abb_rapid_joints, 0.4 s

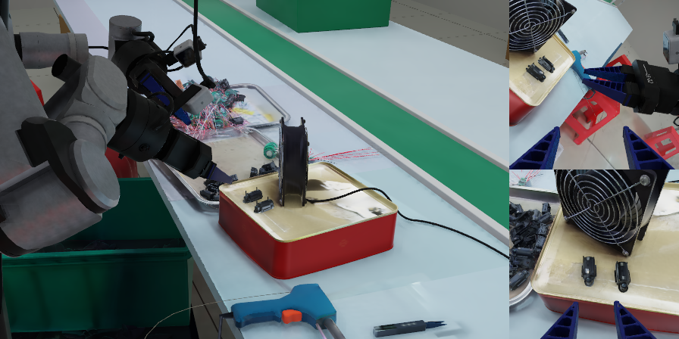R joints -25 -36 61 -130 16 74 -28, 370 -41 124, 79 26 -56, 31 -95 0, 30. L joints -12 36 2 -81 115 81 134, 347 137 175, 20 -97 -16, -62 -25 75, 52. Camera 61 -1053 603, 31 86 -41, 94 -34 0
T_ROB_R: MoveAbsJ [-25.4,-36.4,60.9,-129.9,16.0,74.0,-28.0], vmax, fine, tool0;
T_ROB_R: g_MoveTo 30.3;
T_ROB_L: MoveAbsJ [-12.0,36.1,1.7,-81.3,115.3,81.1,133.7], vmax, fine, tool0;
T_ROB_L: g_MoveTo 51.9;

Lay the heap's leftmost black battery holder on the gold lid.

Stop;
